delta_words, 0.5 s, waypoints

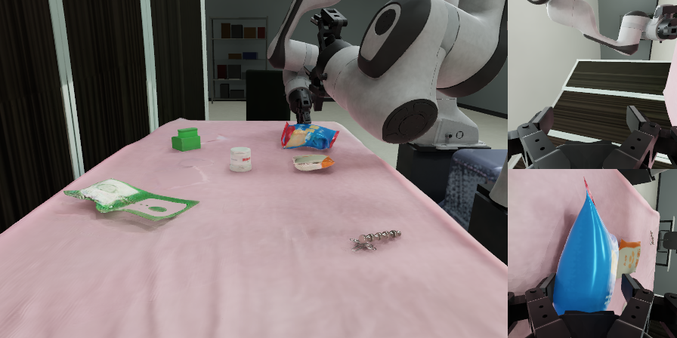R 163 218 1121, 6 56 -83, -1 -83 -56, 70. L 114 -22 743, -23 -30 92, -7 95 30, 85. Camera 266, 0 30 96, 100 0 0

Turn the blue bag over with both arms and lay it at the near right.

R up 30 away 60 tipaway 1 cw 2 tipleft 2 open 10 L right 0 open 1
